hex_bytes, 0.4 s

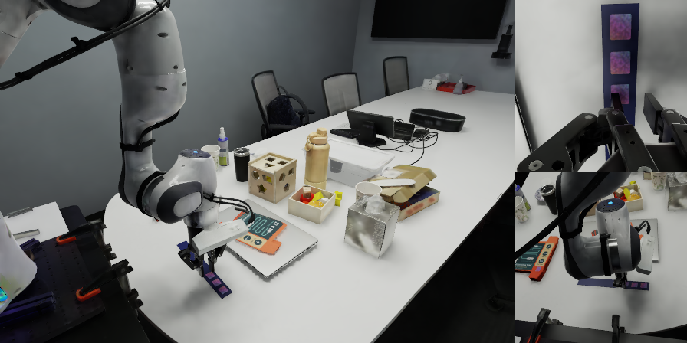R -150 600 622, -2 100 0, -80 -2 -60, 28. Camera 629, -1 44 90, 100 2 0

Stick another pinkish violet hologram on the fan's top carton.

8038048377FA80F7FDAE8
